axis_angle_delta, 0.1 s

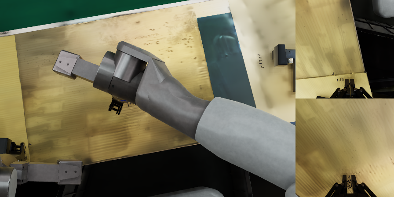R 479 21 16, 4 6 -100, 82 -57 0, 10. L 380 264 16, 15 5 -99, -96 23 -14, 2. Camera 298 -6 968, 17 -3 -98, -19 -98 0

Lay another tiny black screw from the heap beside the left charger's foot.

right position: -0.1 -0.2 -0.6; rotation: -1.00 0.03 0.07 0.4; gripper: 0.9
left position: 0.1 0.2 -0.3; rotation: 0.47 -0.36 -0.80 0.4; gripper: 0.0
